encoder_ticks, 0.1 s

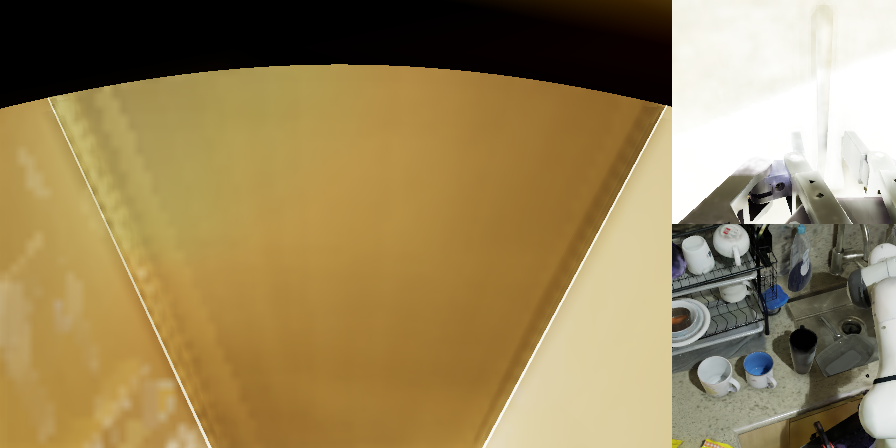R joints -25 62 -22 -98 34 145 -33, 386 -444 18, -12 6 -99, 58 81 -2, 35. Camera 531 805 1510, -12 -76 -64, -99 15 0
1762,2751,1794,937,2440,3703,1676,35

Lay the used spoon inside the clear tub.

1745,2762,1805,960,2443,3696,1669,35
